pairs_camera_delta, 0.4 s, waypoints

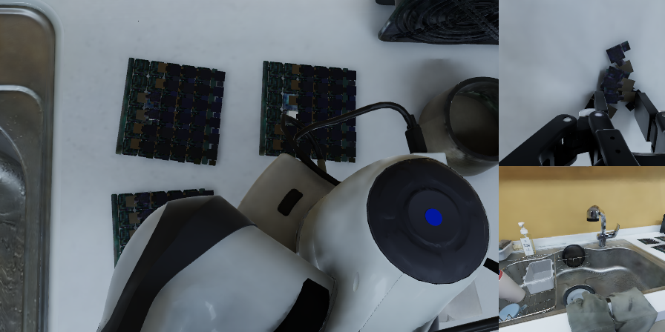R 52 110 688, -12 24 96, 12 97 -22, 28. Camera 699, 12 -23 -97

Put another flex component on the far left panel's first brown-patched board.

position x=+0 y=-1 z=-6 rotation rx=+0.2 ry=+0.2 rz=+0.6 grip=-27
